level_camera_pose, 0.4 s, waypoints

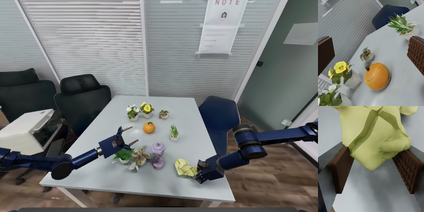R 193 620 277, -36 91 21, 51 1 86, 39. L -139 476 428, 75 8 66, 42 71 -57, 74. Base. Camera 668, 0 55 83, 100 0 0
R548655319464591521551501586039 L465619357575508566542571443074 B500500500

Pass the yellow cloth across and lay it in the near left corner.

R545635328462589525557501582016 L465619357575508566542571443075
